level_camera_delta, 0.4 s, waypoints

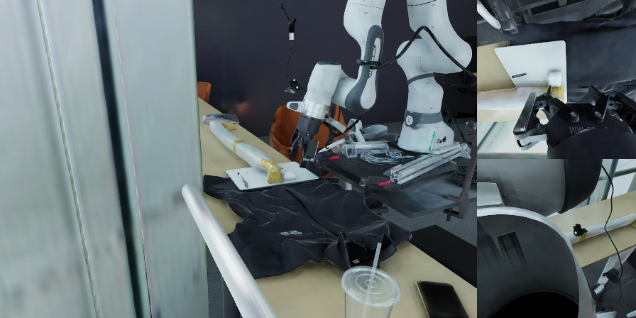R 200 438 1139, -24 97 -4, 21 1 -98, 89. Camera 534, 0 35 94, 100 0 0

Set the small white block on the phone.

R494500540498497502500
